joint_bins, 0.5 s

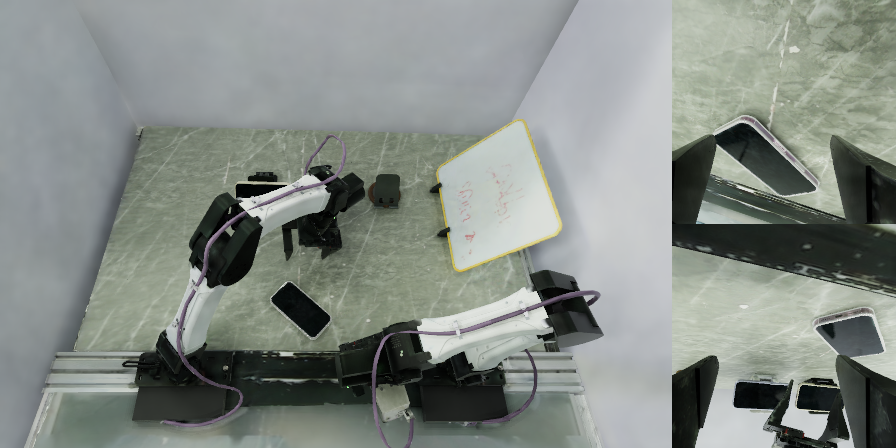R joints 99 74 44 -57 15 -101, 43 -90 89, 26 8 -96, -33 94 -1, 87. L joints -48 125 102 -75 -16 -57, 264 49 74, 11 27 -96, 17 -95 -25, 87. Camera -199 26 965, 52 -5 -85, -1 -100 5

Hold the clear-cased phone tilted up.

128 128 128 128 128 128 255 149 87 65 156 171 91 255
